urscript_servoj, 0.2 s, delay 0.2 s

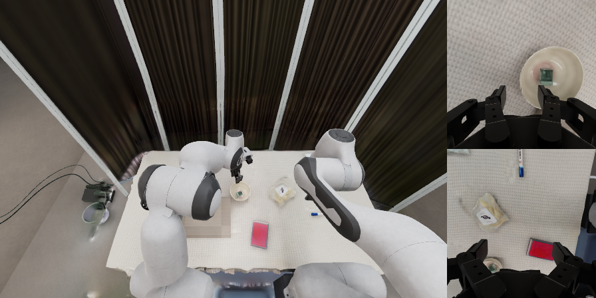R joints 0 -41 -1 -153 1 113 45, 333 -249 315, 1 3 -100, -100 2 -1, 85. L joints -12 20 -10 -120 0 135 -2, 516 31 109, -10 -2 -99, -90 -42 10, 43. Camera -63 73 1067, 64 2 -77, -1 -100 -3
servoj([0.0045, -0.7141, -0.0198, -2.6668, 0.0174, 1.9643, 0.7909]) # right
rq_move(0) # right
servoj([-0.2062, 0.3508, -0.1767, -2.1006, 0.0060, 2.3641, -0.0328]) # left
rq_move(125) # left

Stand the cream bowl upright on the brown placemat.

servoj([-0.1796, 0.3644, -0.2028, -2.0796, -0.0426, 2.3357, 0.0283]) # left
